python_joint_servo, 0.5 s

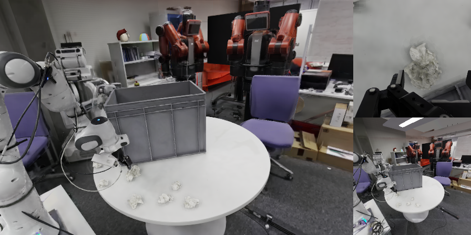R joints -1 7 14 -158 37 179 -44, 429 56 97, 22 9 -97, -34 94 1, 88. Camera 63 -768 745, 64 65 -40, 69 -72 -7
arm.servo_j([-0.018, 0.116, 0.245, -2.759, 0.639, 3.118, -0.767])
arm.gripper.move(0.088)

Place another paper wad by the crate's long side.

arm.servo_j([-0.152, 0.387, 0.378, -2.644, 0.662, 3.297, -0.837])
arm.gripper.move(0.087)
